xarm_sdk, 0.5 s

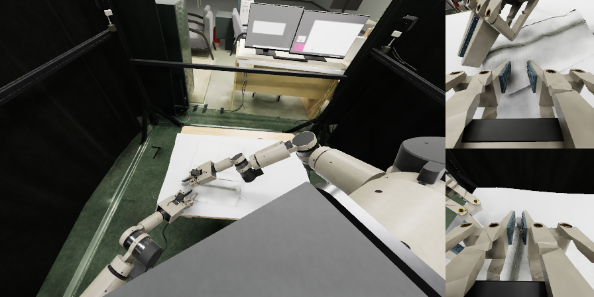R 490 -41 37, 30 73 -62, 92 -38 0, 11. L 426 -56 20, 39 -73 -57, -88 -47 0, 25. Base. Head -27 52. Camera 117 -23 743, 54 -32 -78, -46 -89 5
right.set_servo_cartesian([489.8, -41.3, 36.6, -179.9, -52.0, 67.3])
right.set_gripper_position(119)
left.set_servo_cartesian([425.9, -55.6, 19.6, -179.7, -55.6, -62.2])
left.set_gripper_position(286)
base.move(0.0, 0.0, 0.0)
head.move(-27.0, 51.9)

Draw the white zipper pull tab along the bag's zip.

right.set_servo_cartesian([457.0, -87.5, 37.7, -179.4, -52.3, 67.0])
right.set_gripper_position(0)
left.set_servo_cartesian([425.9, -55.6, 19.6, -179.8, -55.6, -62.1])
left.set_gripper_position(267)
head.move(-26.9, 51.9)
